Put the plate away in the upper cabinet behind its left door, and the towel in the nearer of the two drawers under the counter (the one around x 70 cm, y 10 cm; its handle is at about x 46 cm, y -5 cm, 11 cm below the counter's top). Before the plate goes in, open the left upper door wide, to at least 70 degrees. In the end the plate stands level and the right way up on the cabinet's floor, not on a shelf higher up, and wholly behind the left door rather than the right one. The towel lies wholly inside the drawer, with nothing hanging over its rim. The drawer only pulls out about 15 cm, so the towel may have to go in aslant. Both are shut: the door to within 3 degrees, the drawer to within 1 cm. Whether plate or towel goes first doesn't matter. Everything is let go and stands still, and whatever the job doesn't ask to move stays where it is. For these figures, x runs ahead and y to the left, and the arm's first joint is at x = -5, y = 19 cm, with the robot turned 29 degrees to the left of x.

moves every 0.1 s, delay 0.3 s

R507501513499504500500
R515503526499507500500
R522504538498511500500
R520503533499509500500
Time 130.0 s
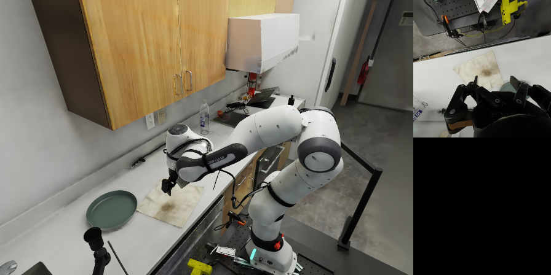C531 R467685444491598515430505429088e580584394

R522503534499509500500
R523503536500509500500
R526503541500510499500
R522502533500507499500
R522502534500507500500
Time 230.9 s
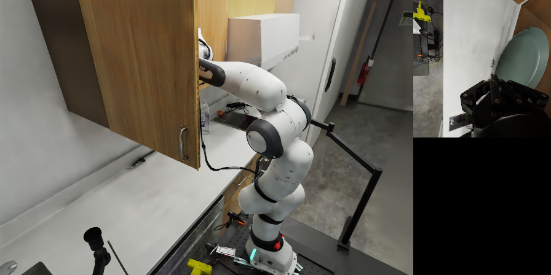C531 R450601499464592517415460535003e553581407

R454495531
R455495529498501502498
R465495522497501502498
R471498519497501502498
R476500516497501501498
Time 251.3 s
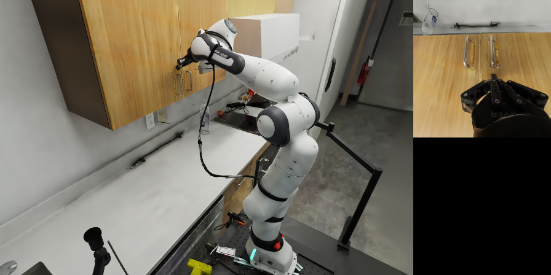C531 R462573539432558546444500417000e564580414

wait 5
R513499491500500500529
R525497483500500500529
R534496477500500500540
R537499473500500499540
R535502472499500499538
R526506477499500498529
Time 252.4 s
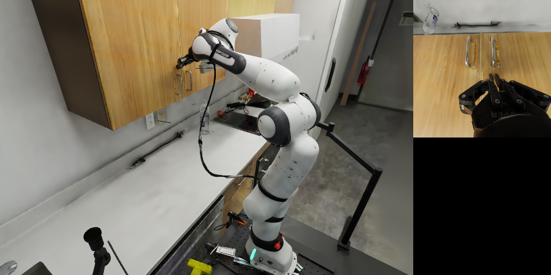C531 R465571538432556547443500418021e566580412

R522508481499500498540
R520510484499500497539
R519510487499500497530
R519509488499500497521
R518507488499500497512
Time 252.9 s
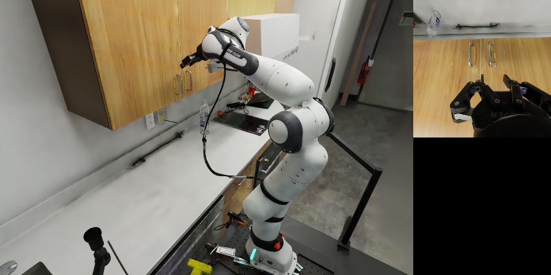C531 R473568531431555547444500417067e572581406

R517507488
R516507488
R516507488
R513508490
R511508492
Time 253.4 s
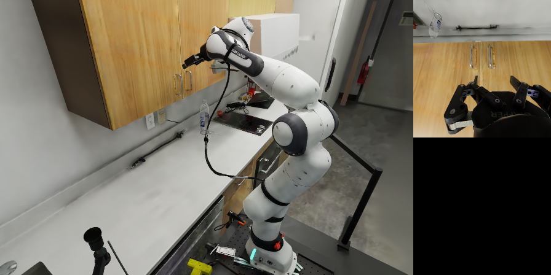C531 R477568529431555546444499417088e575581403

R509508494
R508508495
R508508495
R508508495
R507506496
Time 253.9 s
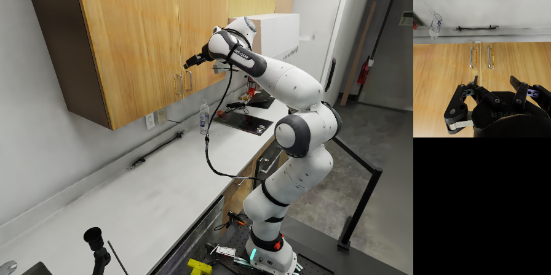C531 R478568528431555546444499417088e576582402

R505504496
R502502497
R500501498
hold
hold
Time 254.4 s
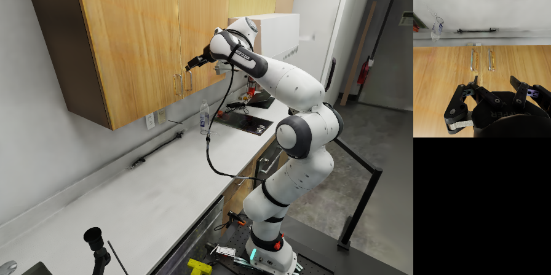C531 R480570526432557546444500417088e576582401

hold
hold
hold
hold
hold
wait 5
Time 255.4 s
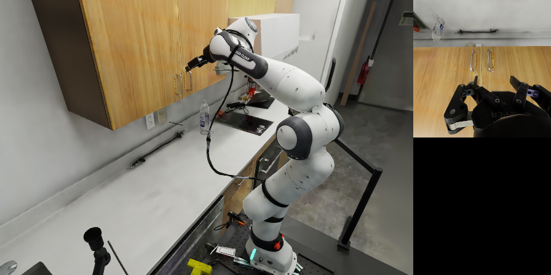C531 R480570526432558546444500417088e576582400

hold
hold
hold
hold
hold
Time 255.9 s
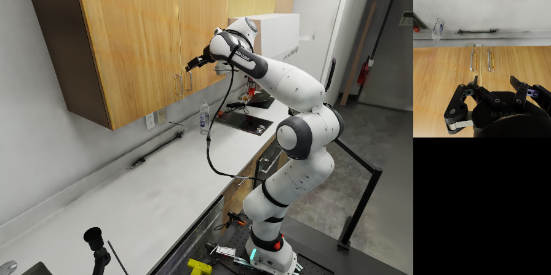C531 R480570526432558546444500417088e576582400

hold
hold
hold
hold
hold
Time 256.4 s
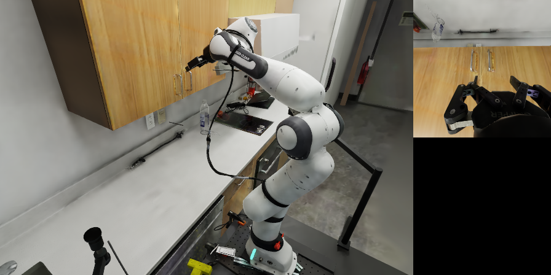C531 R480570526432558546444500417088e576582400

done
